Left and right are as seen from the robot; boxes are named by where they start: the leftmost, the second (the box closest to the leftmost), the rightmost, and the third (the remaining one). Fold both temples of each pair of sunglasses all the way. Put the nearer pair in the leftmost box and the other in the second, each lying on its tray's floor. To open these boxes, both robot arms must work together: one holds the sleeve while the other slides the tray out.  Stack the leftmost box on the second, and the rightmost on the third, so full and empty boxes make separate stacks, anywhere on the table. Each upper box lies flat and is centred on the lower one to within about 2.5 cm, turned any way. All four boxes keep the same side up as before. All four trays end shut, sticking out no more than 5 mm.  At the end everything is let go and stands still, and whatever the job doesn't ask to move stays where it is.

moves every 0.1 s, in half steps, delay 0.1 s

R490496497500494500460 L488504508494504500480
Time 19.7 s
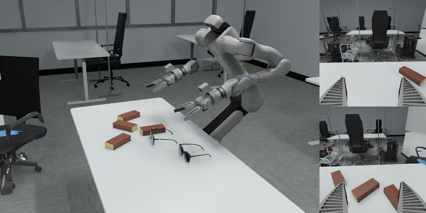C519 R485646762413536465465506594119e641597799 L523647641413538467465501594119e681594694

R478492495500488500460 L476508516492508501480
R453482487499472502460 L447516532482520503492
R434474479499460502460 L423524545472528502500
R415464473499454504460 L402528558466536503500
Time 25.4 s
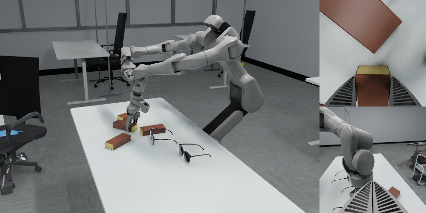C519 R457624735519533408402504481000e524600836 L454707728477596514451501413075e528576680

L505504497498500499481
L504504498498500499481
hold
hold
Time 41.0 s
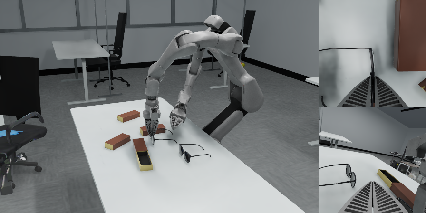C519 R522680677478516404405475518000e577632827 L489702686498599513402500481005e533544650

hold
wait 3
L498484499
L500470497502498501496
L491452474505488504496
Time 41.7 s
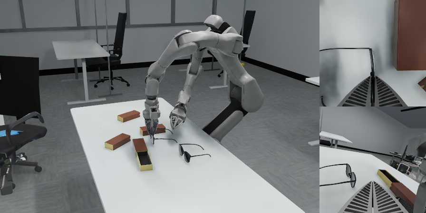C519 R522680677478516404405475518000e577632827 L489700686498599513402500482005e534543649

L486442452507480504496
L473450414512466507496
L468462392517456511496
L467472381518450513496
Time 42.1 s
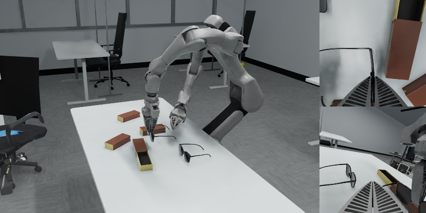C519 R522680677478516404405475518000e577632827 L486692673492598518406499465005e542538638

L467476384521448512496
R498502490 L473480399521446512496
R498504480 L479482412520446514496
R494512445 L489486429518448513496
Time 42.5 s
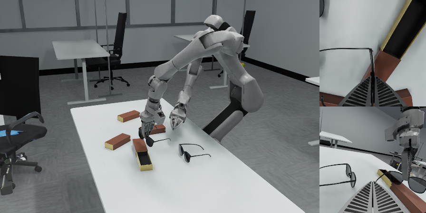C519 R522680676478516404405475518000e577633825 L481688652476594525425498434005e557540621

R491524417 L496488439519448511496
R484522401 L498488449518456510496e581532450
R482522394 L498490456515462510496e573532459
R487514419 L509502471512474505496
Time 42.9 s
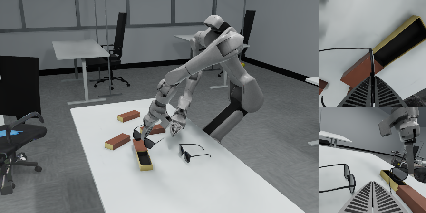C519 R521686661478517404405476518000e576639814 L479685640459588526451502413005e571544611

R490504447 L506500487507486501496
R496502473 L501498496503492500496
R499500489e506502487
R502500494e508502494
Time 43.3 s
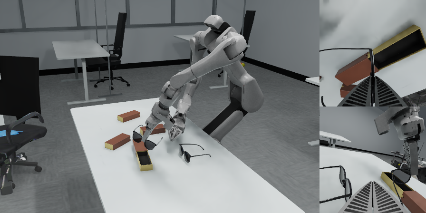C519 R519687652478516404405476518000e575642804 L479685637456586525459505409005e576546608

hold
R504502498
R503504500
hold
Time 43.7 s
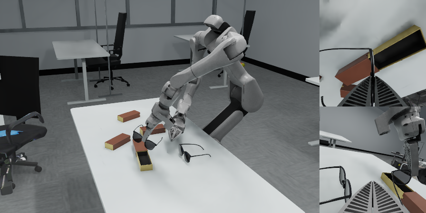C519 R519687652478516404405475518000e575643803 L480685637456586525460506409005e576546608

hold
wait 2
R479502472
R457504443
R439490439
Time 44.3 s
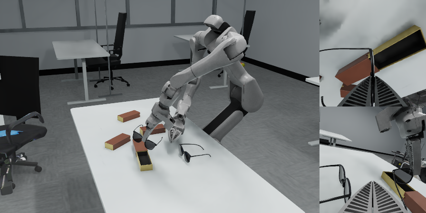C519 R517688649478517404405475518000e574643801 L480685637456586525460506409005e576546608

R436482449
R425470481
R414460506
R414462503
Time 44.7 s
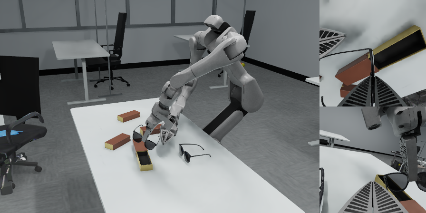C519 R505686642478517404405476517000e567645792 L479685637456586525460506409005e576546608

R425470490
R440478478
R451484475e480500462
R468488479
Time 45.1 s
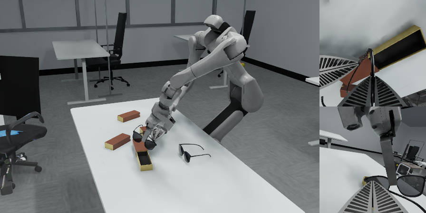C519 R493682640478517404405475517000e560644789 L479685637456586525460506409005e576546608

R483488483
R489490491
R491490495
R503482521 L502500504
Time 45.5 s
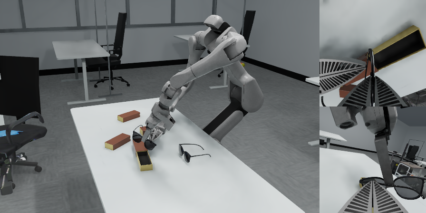C519 R491682638478517404405476518000e559644786 L479685636455586524460505408005e576546608

R512474544 L502500504
R503456552
R490436546
R447434544
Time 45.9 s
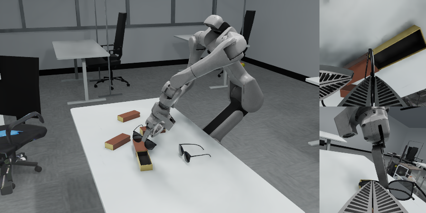C519 R492674645478516404405475518000e560644793 L479685637456586525460506409005e576546608

R413446545
R392446542
R389442540
R405458535
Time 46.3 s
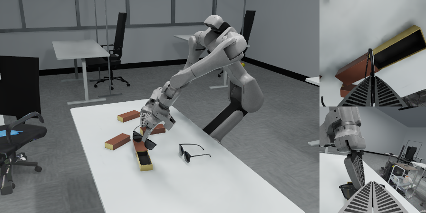C519 R476664653478516404405476517000e554642798 L479685637456586525460506409005e576546608

R422472528
R446502520
R462524518
R495526503
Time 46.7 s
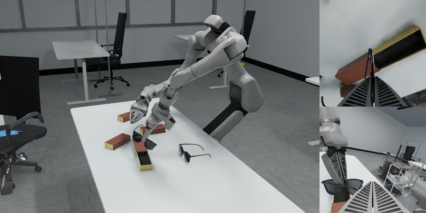C519 R463664659478517404405475518000e547641797 L479685637456586525460506409005e576546608

R519516490e519508487
R552520476e536512488
R572528467
R567524452
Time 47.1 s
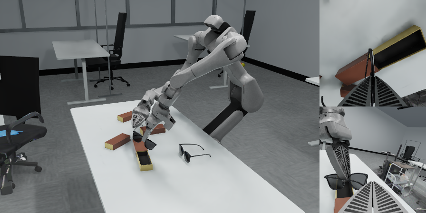C519 R468669657477517404405475518000e550642794 L479685637456586525460506409005e576546608

R546518445
R521510453
R503500459
R493492471
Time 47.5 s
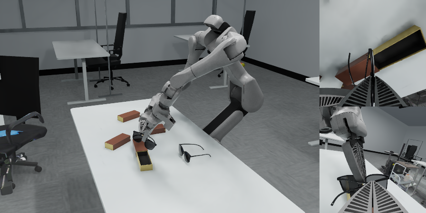C519 R477675648478517404405476518000e554643790 L480685637456586525460506409005e576546608

R491488479
R493488489
R495488493
R509484518 L502500504
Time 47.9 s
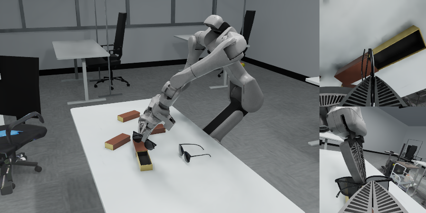C519 R476675645478517404405476518000e554643788 L479685636456586524460505408005e576546608

R519478539 L502500504
R539484572
R558488590
R541498560
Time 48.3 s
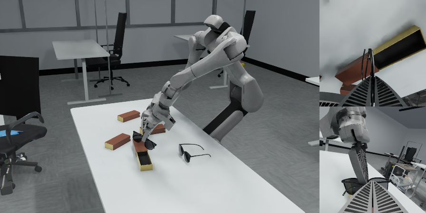C519 R482671654478516404405474518000e558643796 L480685637456586525460506409005e576546608

R516506524
R498498506
R493496502
R493496502
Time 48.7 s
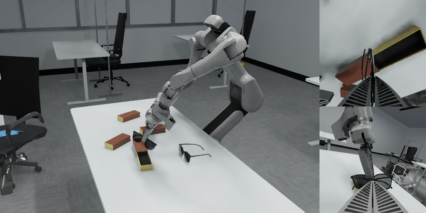C519 R486671659478516404405475517000e562643803 L480685637456586525460506409005e576546608

R493496502
R493496502
R496498502
hold
hold
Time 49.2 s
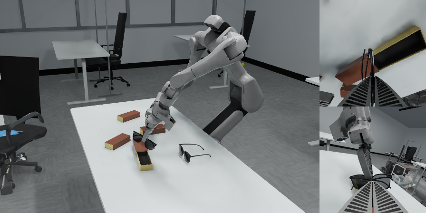C519 R485671659478516404405475518000e561643803 L480685637456586525460506409005e577546608

hold
R496502502505498497540 L498500499495504503496
R493506505511494493540 L498498496491506505496
R485514511520486488540 L495494491478512510496
R477522518530480483540 L493494486467518514496
R463528519537478481540 L495492488460524516496
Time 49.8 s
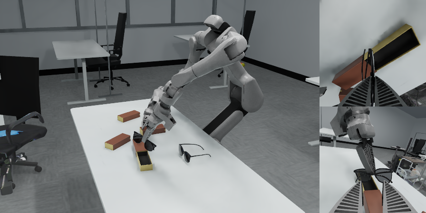C519 R485675661487528405402482508053e555641803 L479685635453586518454493412005e577546608

R455530517541476479540 L494492485456526518496
R451536509539476481530 L495492488456526518496
R443534499534478484516 L495492488456528518496
R452522491525484489505 L495492488455528517496
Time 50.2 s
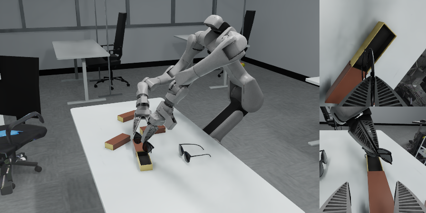C519 R478684664509554416401499488104e534636795 L478684630443582500442460429005e576545608

R461508491515490494500 L495494488453526518496
R481504495507496498500 L499498489455526517496e471526507
R491500495 L505504491456526515496e469532506
L510510485456526515496
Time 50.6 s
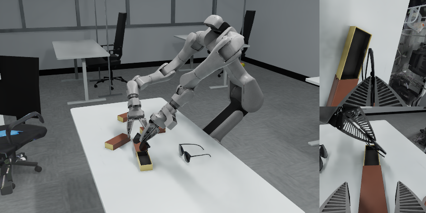C519 R472686663517560422402505483106e522630786 L475680626431571486439432459005e571548610

L514516483456526515496
L518520481456526515496
L526530478456526515496
R503502500 L525532477458524512496
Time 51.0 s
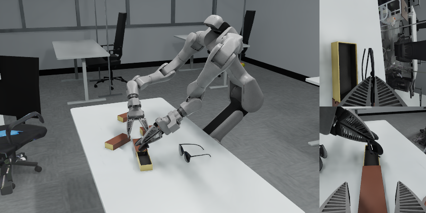C519 R472686663517560422402505483106e522630786 L476681622419555479445417495005e564558612

L526534478463522510496
L520524485474516509496e508566499
L516520490483508504496e519548493
L512514489492502501496
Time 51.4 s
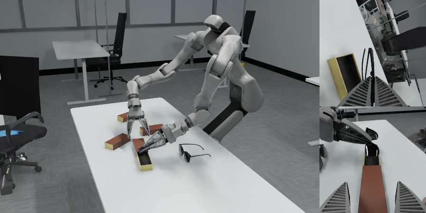C519 R472687663517561422402504482106e522630786 L479684619412543480453414521004e562570613

L508510494
hold
hold
hold
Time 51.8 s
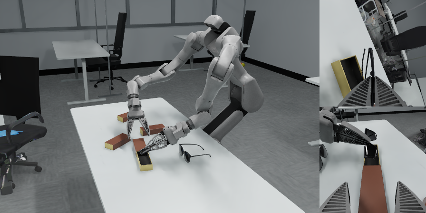C519 R472687663517561422402504482106e522630786 L480685618412543479453415524004e563574613

hold
L498518499
L497534497
L500536503
L502528504
L500524503
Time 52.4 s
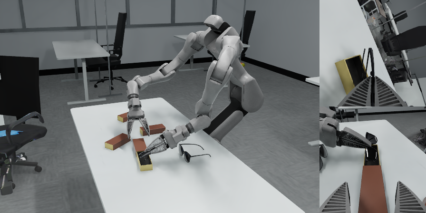C519 R472687663517561422402504482106e522630786 L480690618412542479453415524004e562578614

L500522503
L500516506
L499510507
L498504509
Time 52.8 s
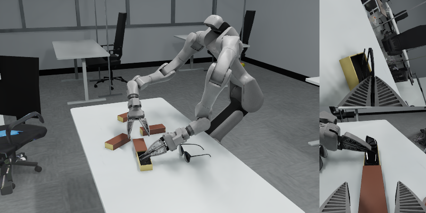C519 R472687663517561422402504482106e522630786 L480694618412543479453415524004e562581615

L497500510
L497500510
L497500513
L499500510
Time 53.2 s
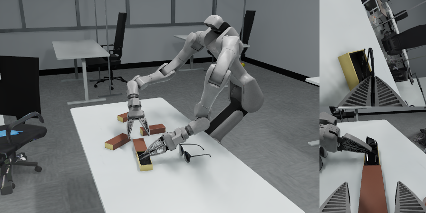C519 R472687663517561422402504482106e522630786 L479694620412542479453415524004e561581616

L500500506
hold
hold
hold
hold
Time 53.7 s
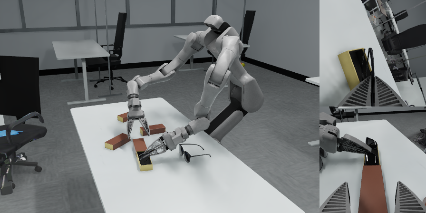C519 R472687663517561422402504482106e522630786 L479694621412543479453415524004e561582616

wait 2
L498502499509496495496
L500506497518492491496
L495500496521492491496
L494500495521492491496
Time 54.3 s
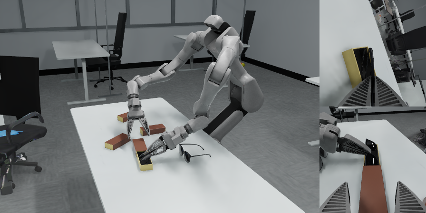C519 R472687663517561422402504482106e522630785 L480696621415548480449416516004e561578615

R503534487 L493496496512494495496
R508568475500498500500 L494494498
R507564470 L498494499500500500514
R503548471 L500490497500500500508
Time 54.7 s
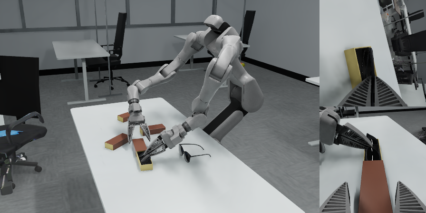C519 R473696661518562423402505482106e523631782 L479696621417552481446416508005e562574614

R500528479 L510490498500500500506
R500512487 L517490501
R496500492 L520488504e523500488
R497498495 L520488504e524500486
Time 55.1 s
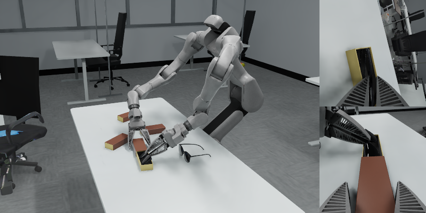C519 R474702658518561423402505481106e524631777 L482695622417552481446417508013e563573613

R498496496 L526494501
R498496496 L527494502
R498498496499500502460 L510490498507496495500
R498498496499500502460 L494490495516494490500
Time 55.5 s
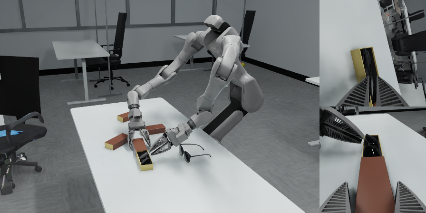C519 R474702658518561423402505481098e524631777 L487694622418554481444417507013e567572611

R500498497499500502464 L484486494520492488500
R501498498499500502465 L480480493519492490500
R501498498500500500466 L482480493519492490500
R502502501500500500466 L484484492519490490500e538460485
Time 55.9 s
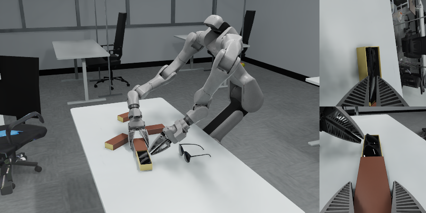C519 R473701657517561422402504481089e524631777 L486694621424564485436423493013e570562609

L481488495514494483487e526462491
L485498496509498476487
L478496495506500474500
L477498494506500474500
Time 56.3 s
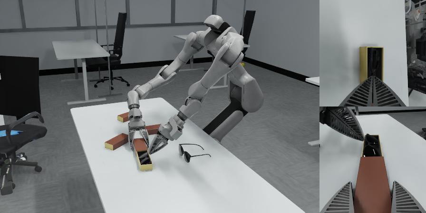C519 R473701657517561422402504481089e524631777 L485695621436576489426435484000e572554609

L478498495506500474500e477468515
L481500495505502473500e473474517
L491502495503500484500
L491498498
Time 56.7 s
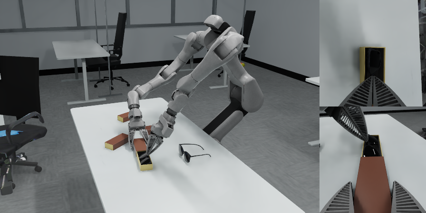C519 R473701657517561423402504481089e524631777 L483696620452587492415451481000e567547612

hold
hold
hold
L500504500
L500510500
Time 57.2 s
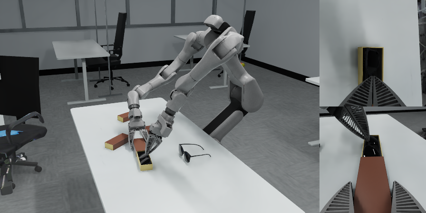C519 R473701657517561422402504481089e524631777 L482696620452587492415451481000e566547612

L500512500
L500508500
L499508502
L497508500
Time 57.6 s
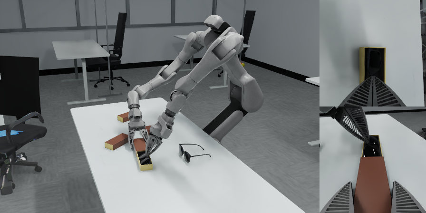C519 R473701657517561422402504481089e524631777 L482698620452588492414452481000e566548612

L497512500
L497508500
L500508500
L499510502
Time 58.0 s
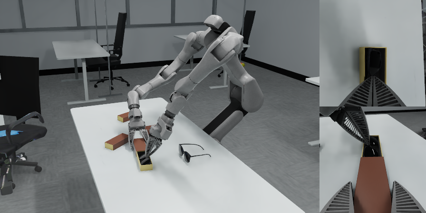C519 R473701657517561423402504481089e524631777 L482700620452588492414452481000e565549613

L499512502
L500508500
L500508500
L497508500
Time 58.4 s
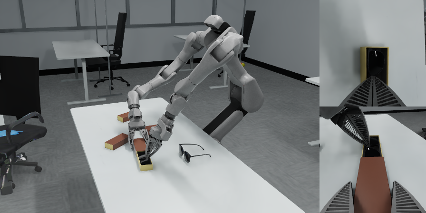C519 R473701657517561422402504481089e524631777 L482702620452588492414452481000e564551613

L497510500
L497508500
L500500500
L500500500
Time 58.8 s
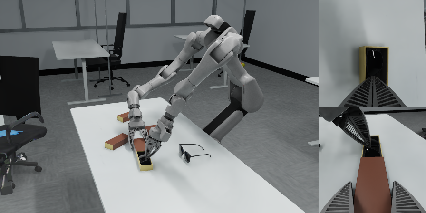C519 R473701657517561422402504481089e524631777 L481702620452587492415451481000e563551613

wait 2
L500476500
L500450500
R500498500 L502456444
R500496500 L505474392
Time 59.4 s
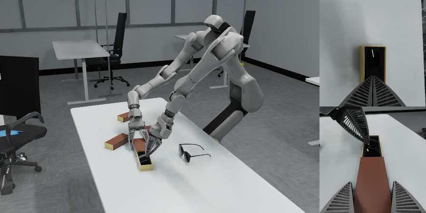C519 R473701657517561422402504481089e524631777 L482698619453588493414453481000e566548612

L504482368
L501480368e555506478
L500504419e528520485
L501530467
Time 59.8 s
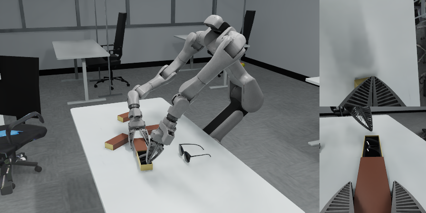C519 R474701657517561422402503481089e524631777 L484696596452588492414452482000e575547609

L507548495
L505550497
L498532537
L488514576
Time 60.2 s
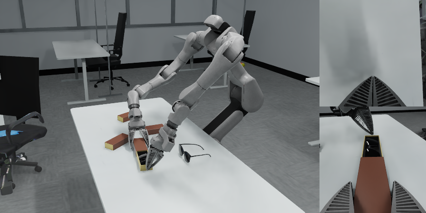C519 R473701657517561422402504481089e524631777 L484703594452587492415451481000e572552609

L483504595
L483502595
L484504596
L486504595
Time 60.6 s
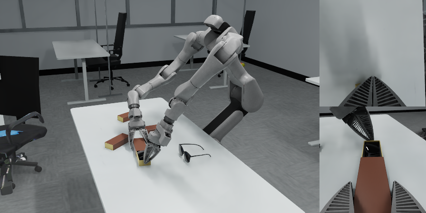C519 R473701657517561423402504481089e524631777 L479703612452587492415451480000e566553612

L487506596
L486506595
L493508565
L500508537
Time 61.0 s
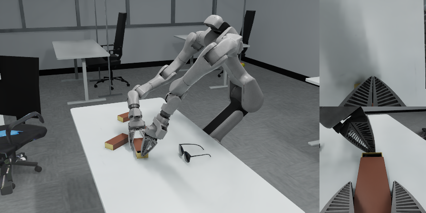C519 R473701657517561423402504481089e524631777 L475703630452587492415451480000e558555616

L500504521
L498502522
L500502513
L500502506
